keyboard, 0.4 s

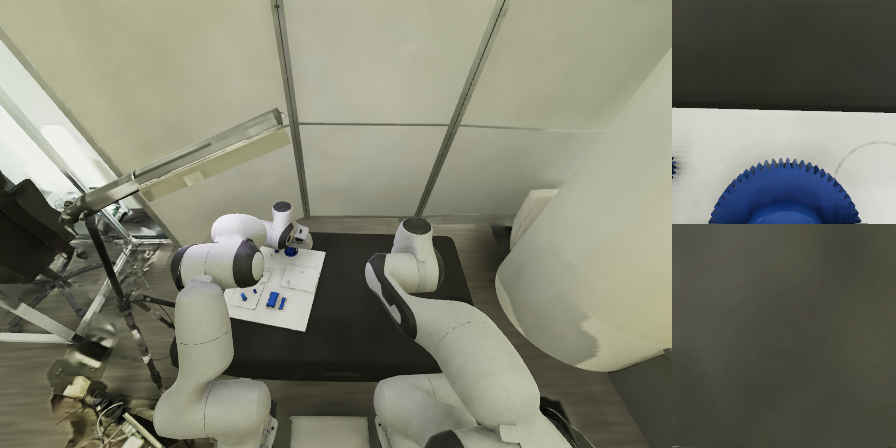R 196 809 458, 0 100 1, 100 0 5, 78. L -208 1045 763, -1 100 4, 99 2 -16, 33. Camera 1116, 0 75 66, 100 0 0

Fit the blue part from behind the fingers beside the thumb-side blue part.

L> a44 f1 s4 i2 q1 x19
